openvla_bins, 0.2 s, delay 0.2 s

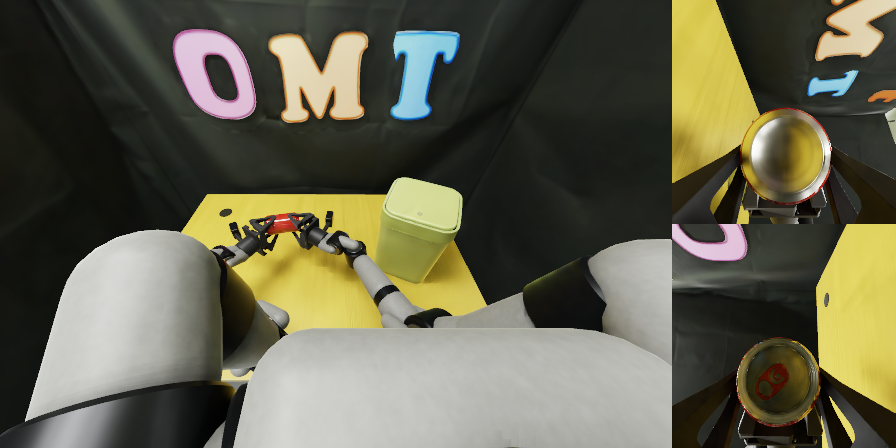R -146 -4 713, -82 -42 39, -1 69 72, 64. L -204 4 705, 57 -59 58, 0 -70 -71, 63. Base. Camera 692, 1 -70 -72

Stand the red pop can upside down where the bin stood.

128 128 128 128 128 128 255 128 128 128 128 128 128 163 128 128 128
